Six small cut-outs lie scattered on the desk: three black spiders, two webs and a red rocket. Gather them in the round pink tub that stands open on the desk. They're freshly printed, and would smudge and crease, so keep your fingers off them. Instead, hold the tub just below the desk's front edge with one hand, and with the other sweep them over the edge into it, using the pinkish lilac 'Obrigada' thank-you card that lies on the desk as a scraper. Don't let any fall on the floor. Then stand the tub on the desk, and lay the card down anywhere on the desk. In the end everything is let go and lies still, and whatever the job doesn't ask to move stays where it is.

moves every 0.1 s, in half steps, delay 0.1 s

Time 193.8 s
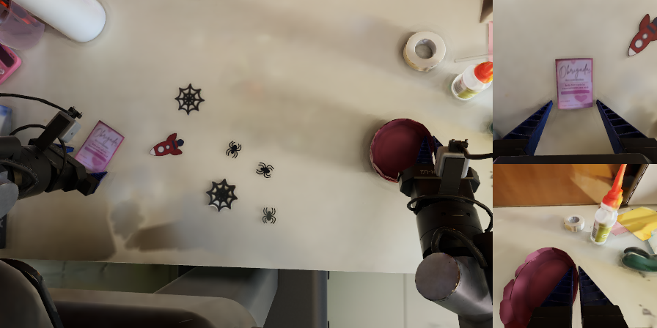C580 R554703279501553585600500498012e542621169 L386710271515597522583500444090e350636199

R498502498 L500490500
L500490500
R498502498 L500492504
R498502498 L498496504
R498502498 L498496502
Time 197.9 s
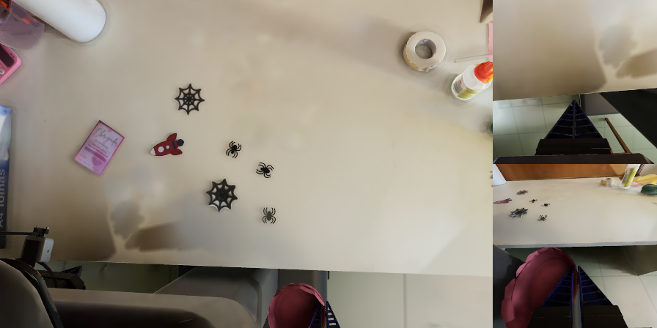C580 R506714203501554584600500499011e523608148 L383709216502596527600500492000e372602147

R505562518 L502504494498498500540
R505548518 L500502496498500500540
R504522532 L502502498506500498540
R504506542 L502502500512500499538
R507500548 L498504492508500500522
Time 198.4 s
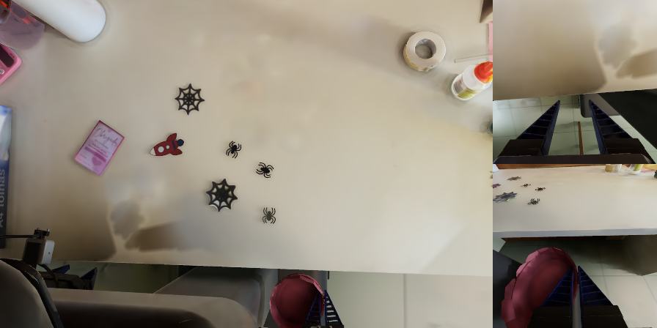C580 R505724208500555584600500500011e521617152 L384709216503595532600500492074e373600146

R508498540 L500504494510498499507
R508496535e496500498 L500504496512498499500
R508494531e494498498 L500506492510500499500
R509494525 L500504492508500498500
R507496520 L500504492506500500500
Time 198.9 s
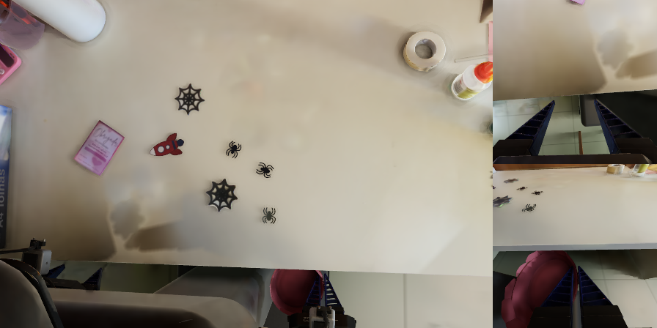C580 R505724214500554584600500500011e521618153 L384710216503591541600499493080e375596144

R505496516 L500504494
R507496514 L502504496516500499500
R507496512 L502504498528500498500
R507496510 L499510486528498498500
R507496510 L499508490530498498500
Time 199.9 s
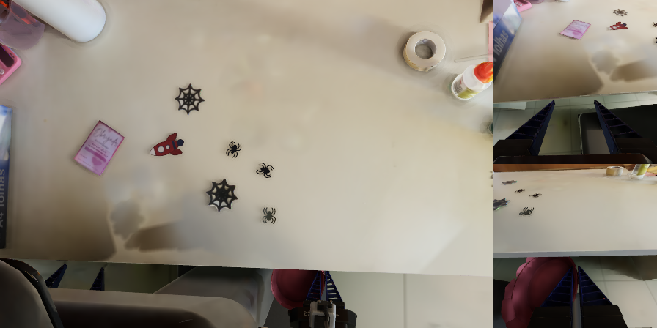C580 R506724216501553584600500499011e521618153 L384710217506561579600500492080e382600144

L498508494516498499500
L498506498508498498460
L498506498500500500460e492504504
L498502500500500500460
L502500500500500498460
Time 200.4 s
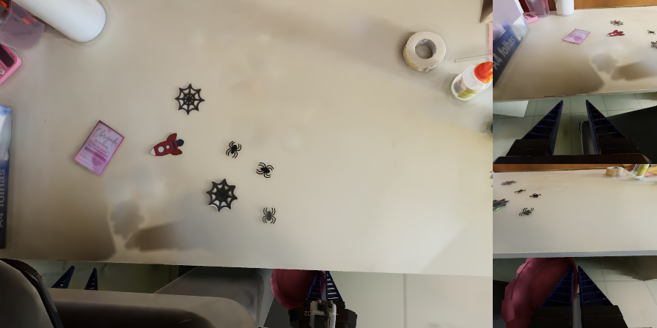C580 R506724217501553585600500499011e521618153 L383711216506555583600500493041e383605145

L502500498500500500465
L502502498500500500482
hold
hold
hold
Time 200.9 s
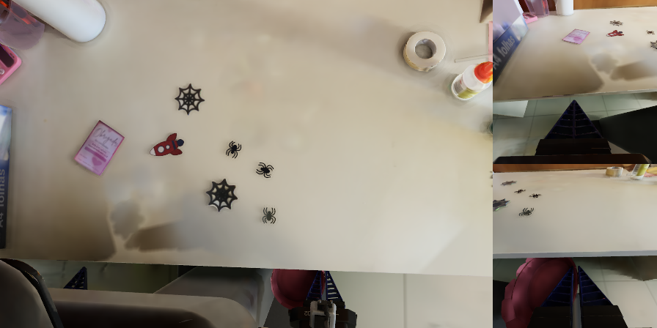C580 R506724217501553585600500499011e521618153 L384711216506555583600500493000e381603145

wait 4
L500476508494500500518
L499452516488502501518
L502458542482510501525
L502478564476516503515
L501484556486512503507
L503488560488514503512
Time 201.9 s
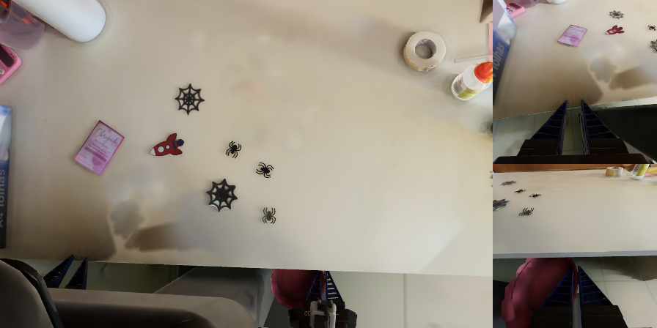C580 R506724217501553585600500499011e521618153 L384705225511568572599500485029e373597145

L502498564478518505511
L505490562486514503506
L505490562486514503512
L502498566480518507512
L504490564488516505506
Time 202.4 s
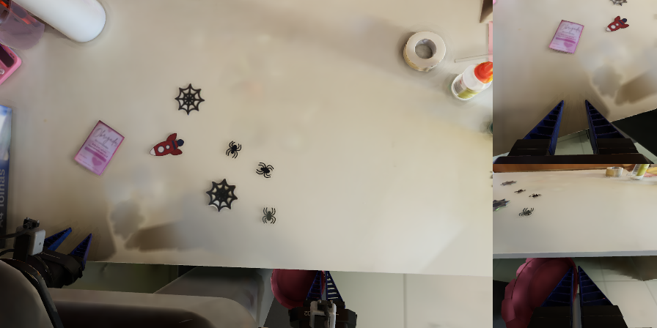C580 R506724217501553585600500499011e521618153 L384706239517582554596499471050e358603155

L503492560488516505512
L502496566479518509512
L505492562488516507506e458552576
L507492562488516507512
L501498562481516509511
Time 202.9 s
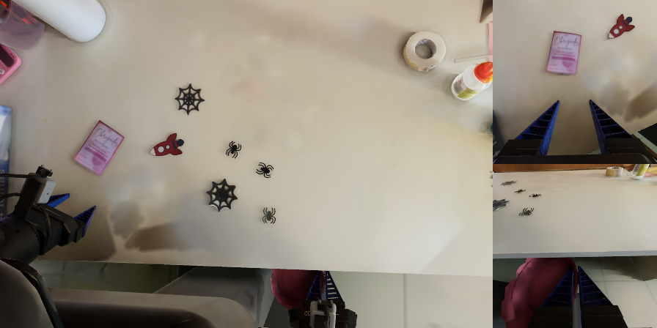C580 R506724217501553585600500499011e521618153 L385706252518591537591499458066e344615175

L501494562488514507506
L499500548490512507510
L500502540490512507510
L498500538492510508505
L498500532494508506500
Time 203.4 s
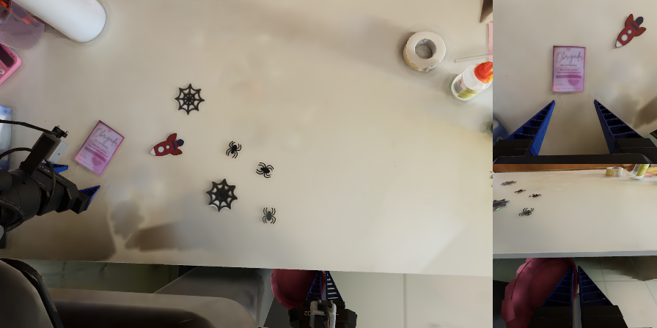C580 R506724217501553585600500499011e521618153 L385705263516595526586499448080e339624194

L499502522496506504500
L499506516
L499508510
L500508508498502502500
L502508508
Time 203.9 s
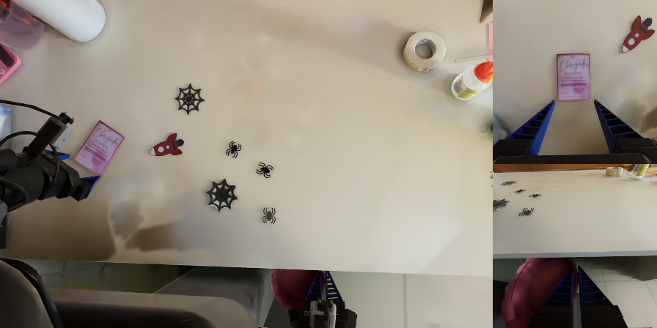C580 R506724217501553585600500499011e521618153 L385707268515596522583500445081e339626202

L502506508
L500506506
L500506508500502500500
L502504506
hold
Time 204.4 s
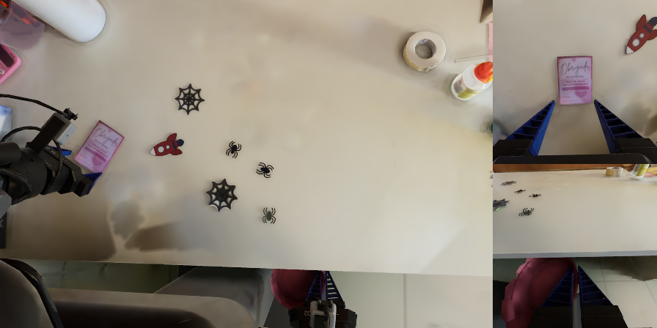C580 R506724217501553585600500499011e521618153 L385708270515596522583500444081e340628204

hold
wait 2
L500506500
L500510498
L500506500
L500504500
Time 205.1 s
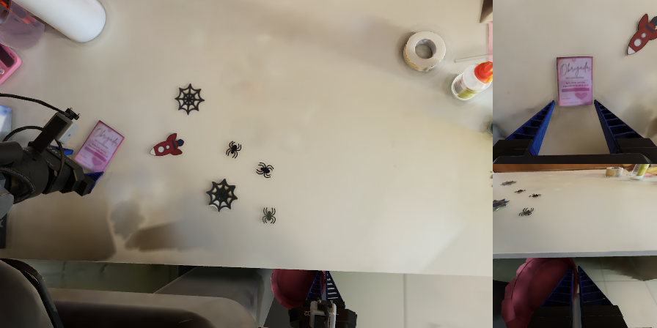C580 R506724217501553585600500499011e521618153 L386709270515596522583500444081e340628204

L500504500
L500504500
L498504500
hold
hold
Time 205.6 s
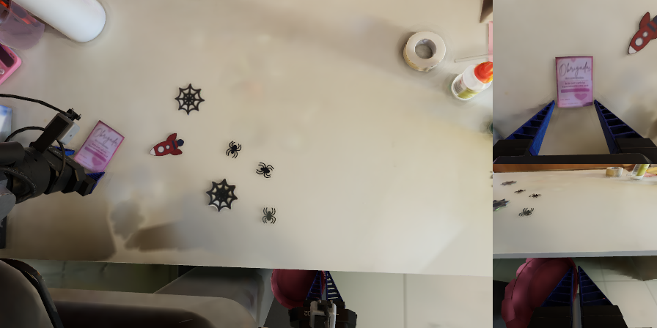C580 R506724217501553585600500499011e521618153 L386710270515596522583500444081e341628204

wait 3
L500502500
L500502500500500500460
L498502500500500500460
L498502498498500500460
L498502498498500500460
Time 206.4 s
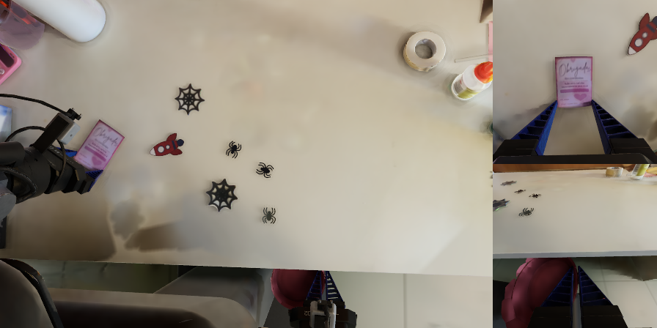C580 R506724217501553585600500499011e521618153 L386710270515596522583500444069e341628204

L498502498500500502460
L498502498
L498502498
L498502498
L498502498
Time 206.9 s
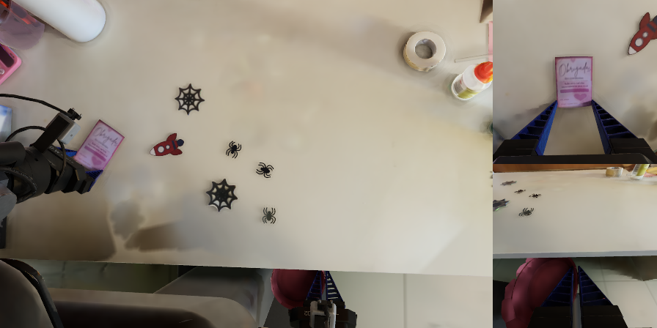C580 R506724217501553585600500499011e521618153 L386710270515596522583500443069e341628203

L498502498
L498502498
L498502498
L498502498
L498502498
L498502498
L498502498
L498502498
L498502498
L497488484498494500490
L498474472498490500490
L499478454500486500490
L497492438502482500490
L500498434500484498490
L502498434500484498490
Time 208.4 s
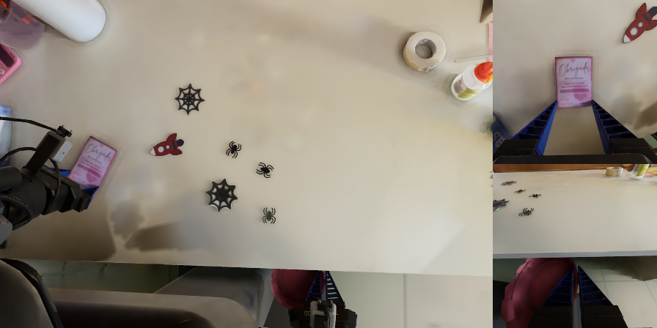C580 R506724217501553585600500499011e521618153 L385707257512597523589500455069e341625192

L500498432500480500490
L502498430498482500490
L504498430500482498490
L502498428500480498490
L502500426498482498490
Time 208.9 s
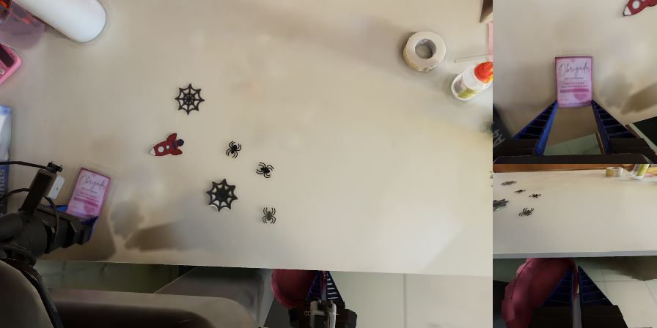C580 R506724217501553585600500499011e521618153 L384707242508596526595501469069e345619176

L502500430498482500490
L502500426498480500490
L504498428500482498490
L502500434498484498490
L501500444498486500490
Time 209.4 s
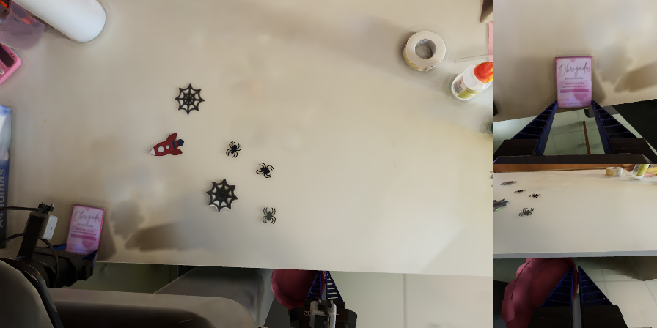C580 R506724217501553585600500499011e521618153 L384707223503596526599500487069e354607158

L498500456500488500490e538466462
L500502462498490498490
L495508476498494500490
L497514486
L497514488
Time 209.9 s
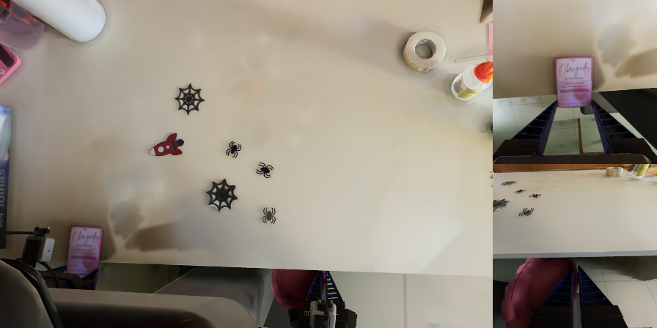C580 R506724217501553585600500499011e521618153 L384709215502596526600500493069e360601152

L499510488
L500504492500498502514
L500502496500498500513
L500500498500498500510
hold
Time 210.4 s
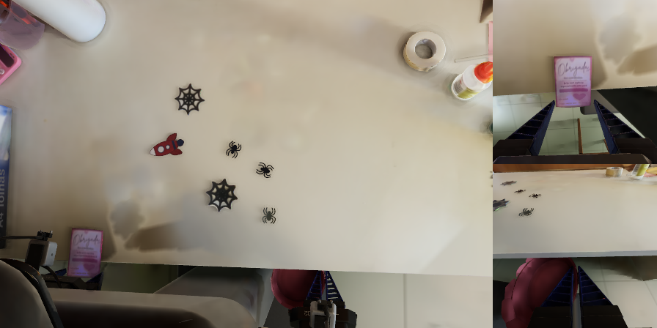C580 R506724217501553585600500499011e521618153 L384710214502596526600500494080e361601151

hold
hold
L500500502508500498500
L500502502518500499500
L496506496526500499500
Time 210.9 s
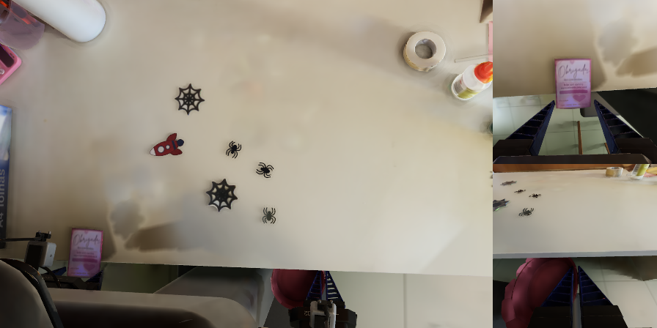C580 R506724217501553585600500499011e521618153 L384710215502594533600500494080e365599149

L498506494532500498500
L496506492534500498500
L494508492534498498500
L492508492534498500500
L494508492534500500500
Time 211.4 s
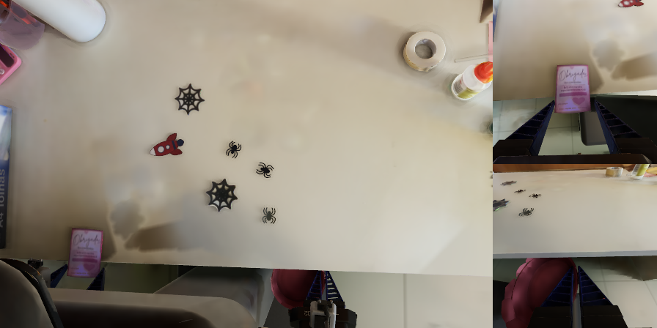C580 R506724217501553585600500499011e521618153 L385710216505577563600499493080e380596143

L494508492534500498500
L494510494534500498500
L494508496526498499500
L496508496518498499500e495534512
L498504500510500501460e484518505
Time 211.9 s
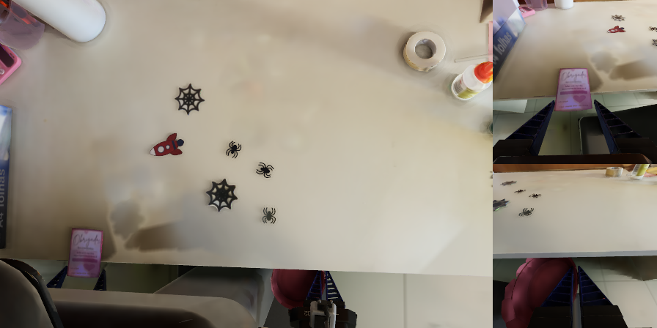C580 R506724217501553585600500499011e521618153 L384711216505557582600500494080e392604144

L502506498502502500460
L502502500500500500460
L502502500500500500460
L502502500500500500460
hold
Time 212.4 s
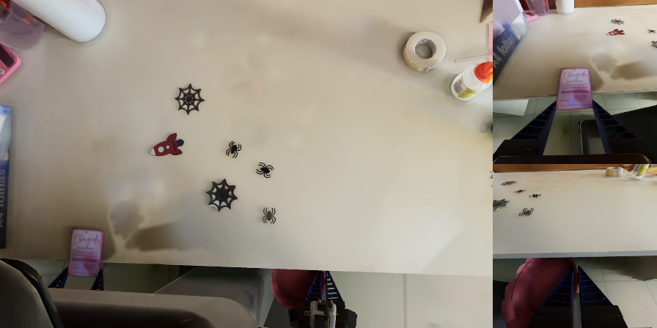C580 R506724217501553585600500499011e521618153 L384711216505556583600500493070e390605144

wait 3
L501480512
L503460524496500500490
L503460548490500499490
L504472566486500501490
L506474578488500501490
L505480550494500500490
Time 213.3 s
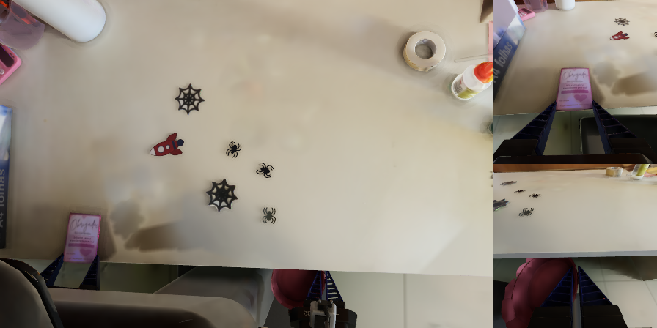C580 R506724217501553585600500499011e521618153 L384706225504565576600500494070e387600143

L507480552494500500490
L505486560486498501490
L507476583486498501490
L507480556492500500490
L509480557494500498490
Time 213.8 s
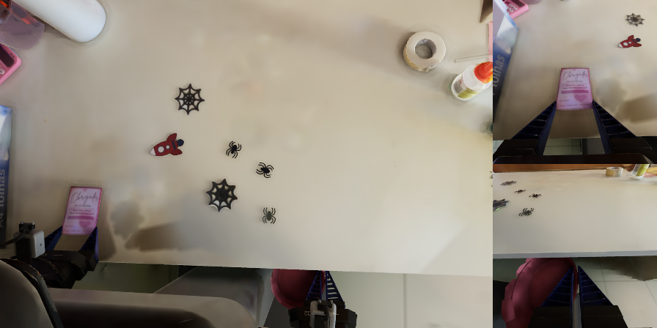C580 R506724217501553585600500499011e521618153 L385703240502574568600501496070e377606147

L505486562486498499490e476554529
L509474585488500501490e480576543
L503478558
L503480556494500500490
L503486562484498499490
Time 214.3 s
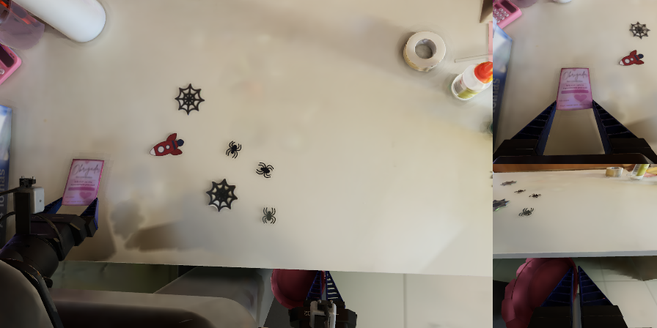C580 R506724217501553585600500499011e521618153 L386702252501583556600500497070e371619156

L505474586488498501490
L503480558
L509480557494498500490
L511484561482498499490
L514474581484498501490
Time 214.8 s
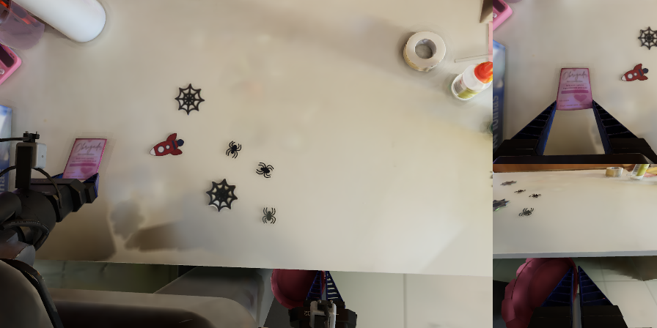C580 R506724217501553585600500499011e521618153 L388699265500589545600501498070e369635174

L505482552492498502490
L528484540486496499490
L544484535472492500490e514532641
L544478541482496499490e501516622
L541484514486496501490
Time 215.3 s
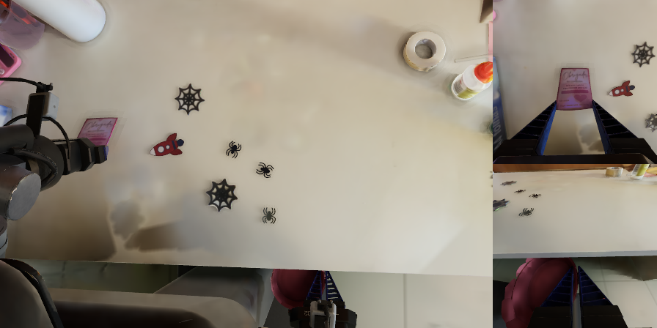C580 R506724217501553585600500499011e521618153 L396694278498596527600501502070e368645210

L559488491480494499490
L557486487478498503490e421420664
L553488481482498505490e475438627
L555490475486496503490
L560492467486496499490
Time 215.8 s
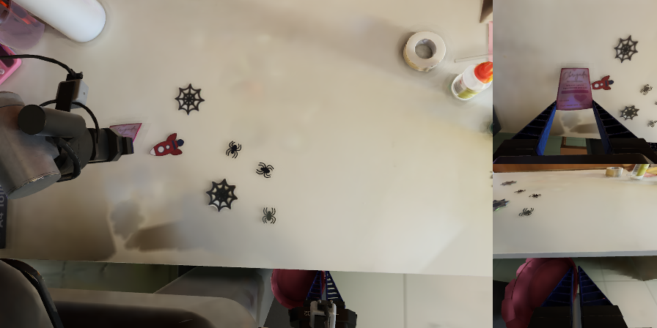C580 R506724217501553585600500499011e521618153 L410692273498599510600502508070e357634238

L539494480492498500490
L539494478492498500490e518482541
L554492469486494497490e529482546
L562490467486496497490
L539494480492498500490
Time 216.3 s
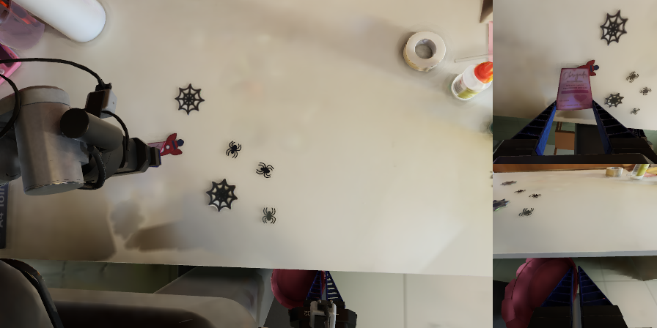C580 R506724217501553585600500499011e521618153 L424690264498600498599502513070e365630251

L539496476490496497490e525488527
L552494469486494497490e532488532
L562492465486496497490
L539494478492496498490
L537494476492496498490
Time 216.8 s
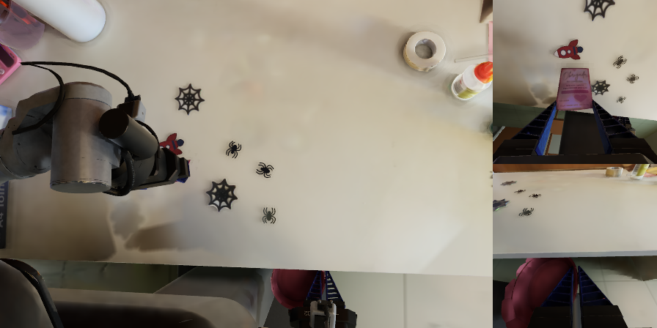C580 R506724217501553585600500499011e521618153 L436688257500599488599502516070e375630257

L554494467486494497490e534484528
L564492462484494497490e542478534
L535494484492496500490
L539494478490496497490
L554494469486494495490e535488516
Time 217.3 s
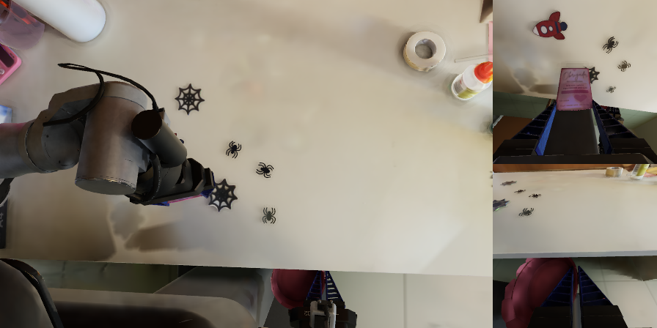C580 R506724217501553585600500499011e521618153 L447687250502597477598503520070e383628261

L564490462486494495490e541482520
L537496480492496500490
L537496478490496497490
L543494474488494495490e525484513
L547492475490494495490e525478519
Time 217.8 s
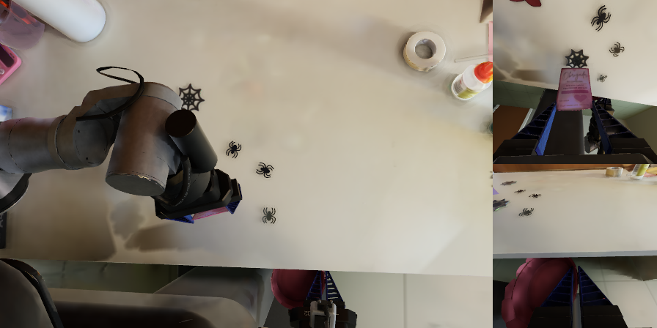C580 R506724217501553585600500499011e521618153 L461685241507594466597502525070e391626263

L533496484494496498490
L527496483494498498490
L521496487494498498490e513482513
L519496489e511478517
L514500497498498500490
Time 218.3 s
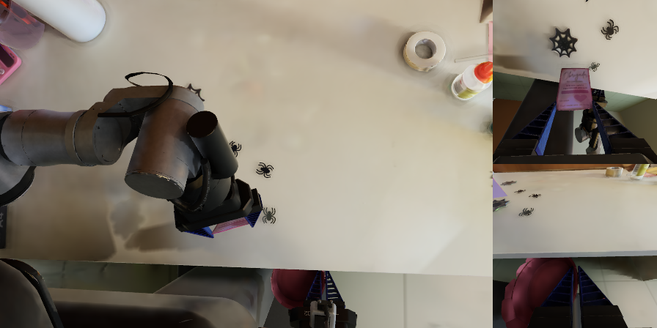C580 R506724217501553585600500499011e521618153 L467684238509592462597502526070e395623266

L514498493
L512498493496498498490
L510496493e504488508
L510496493e503484510
L508498498498498500490
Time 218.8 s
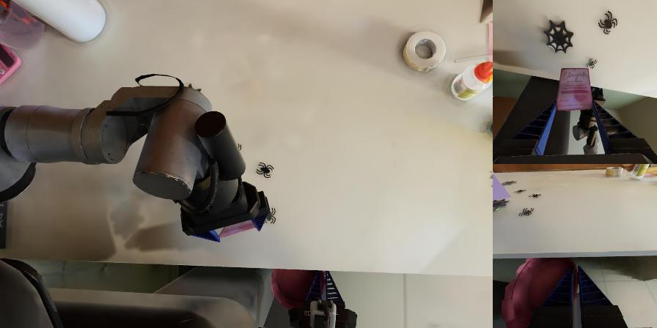C580 R506724217501553585600500499011e521618153 L469684236509591460596502527070e397621267

L508500496
L506498496
L504498496
L504498498
L504498498
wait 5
L511504513498502498490
L523510527496506498490
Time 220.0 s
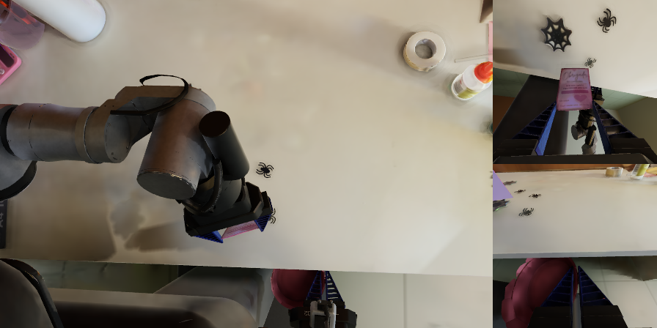C580 R506724217501553585600500499011e521618153 L471684236510590458596502526070e400620267

L529518548496506500490
L531524558496506500490
L518518541
L502516530502498502490
L494520532506500502490e506482508
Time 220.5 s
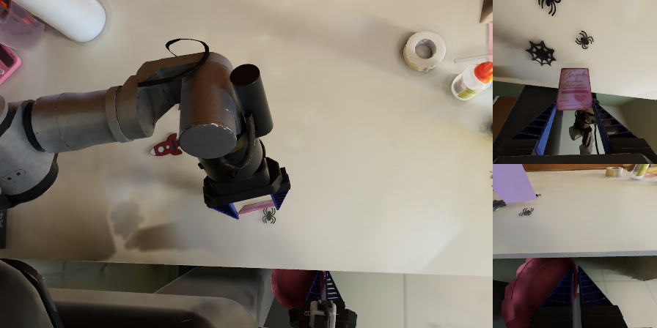C580 R506724217501553585600500499011e521618153 L477688246509589455598501522070e408618267

L497518518504500502490e506484508
L496514500
L501506482496500500490
L503502474494500498490
L508500464492500498490
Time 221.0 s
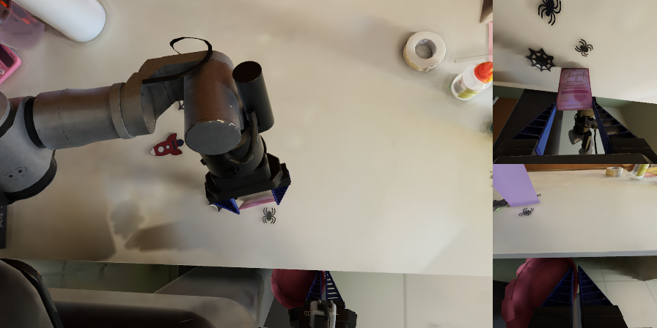C580 R506724217501553585600500499011e521618153 L477691246509589455597501523070e408617267

L508500458492498500490e500500500
L511500449492492500490e492504500
L509500446494488498490
L514500437492482498490
L516500433492476498490
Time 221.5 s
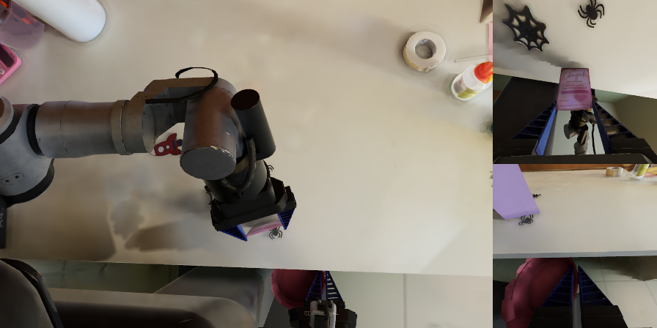C580 R506724217501553585600500499011e521618153 L481691233516585450594502533070e405620266

L515500439492474496490
L513500447494474496490
L515502453496474498490
L514500457494476498490
L516500461496486498490
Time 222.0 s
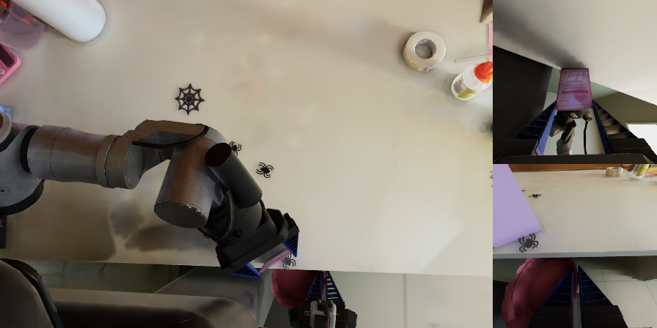C580 R506724217501553585600500499011e521618153 L486690220531582452583502556070e400626263

L518500463
L520500461e526498497
L520502465e528496498
L505486490
L489472513502500502490
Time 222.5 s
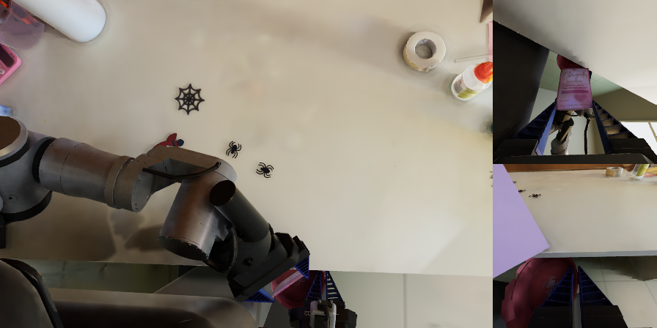C580 R506724217501553585600500499011e521618153 L490689212532582452582502558070e401626262

L472476538508496504490
L461488550512492507490
L465494546510492507490
L465494544510494507490
L457494554512492509490
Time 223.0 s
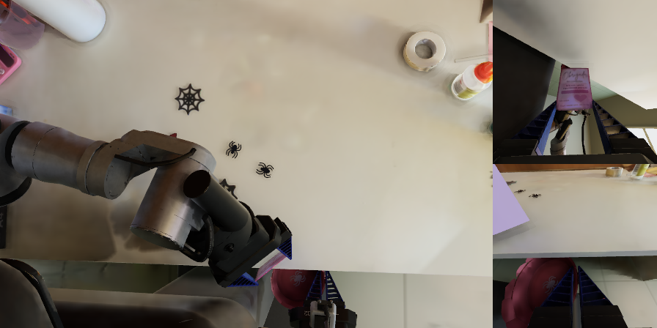C580 R506724217501553585600500499011e521618153 L482686223529587460578503563070e395622266

L461494552512492507490
L468494542510494507490
L470496536508494506490
L474496533506494504490
L478496527506496504490
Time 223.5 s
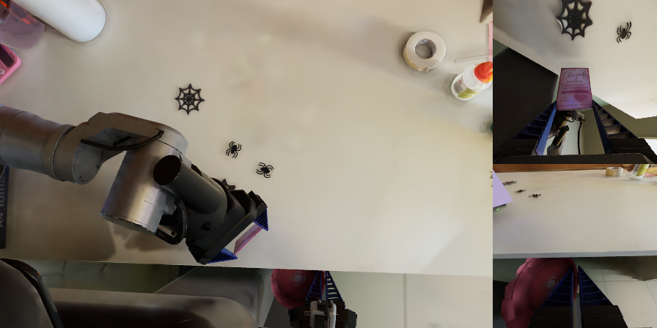C580 R506724217501553585600500499011e521618153 L473685233527591468574502568070e389618269

L485496521
L489498517504498502490
L489500515
L491498512
L491498510502498502490
